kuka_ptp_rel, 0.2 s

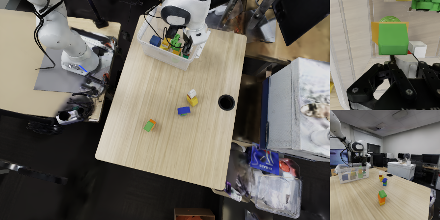R joints 19 17 -14 -117 6 134 20, 589 58 88, -1 0 -100, 30 95 0, 32. Camera 531 -458 876, -3 22 -98, 99 12 0

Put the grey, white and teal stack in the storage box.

PTP_REL {A1 0.12, A2 -0.07, A3 -0.07, A4 -0.23, A5 -0.16, A6 0.40, A7 0.20}
GRIP(50.9)
